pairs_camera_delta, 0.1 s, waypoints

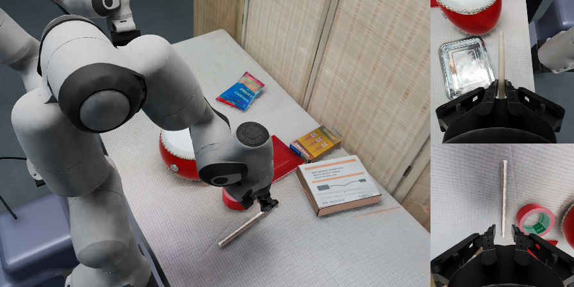R 123 165 1085, 13 57 81, -64 -58 51, 36. L -308 -250 1376, 8 90 43, -91 25 -34, 14. Camera 1006, 1 -68 -73

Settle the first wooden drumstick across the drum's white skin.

R: position x=+3 y=+2 z=+6 rotation rx=+0.2 ry=+0.5 rz=-0.6 grip=+1 | L: position x=+0 y=+0 z=+0 rotation rx=-0.4 ry=-0.2 rz=+0.1 grip=-14
